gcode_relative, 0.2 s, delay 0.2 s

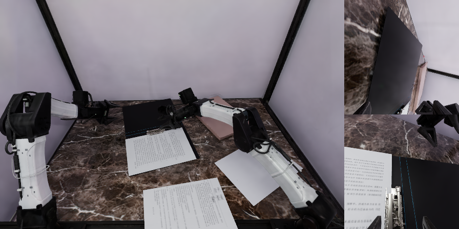R 464 72 61, -5 89 -44, 95 18 25, 47. L 541 314 76, 59 -65 -47, 32 -34 88, 70. Camera -185 2 657, 77 1 -64, 0 -100 -2

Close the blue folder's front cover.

T1 G91 G1 X0.7 Y-0.9 Z-7.2 A-0.2 B0.1 C-0.2 S47.5
T2 G91 G1 X0.0 Y0.0 Z0.0 A0.0 B0.0 C0.0 S69.7
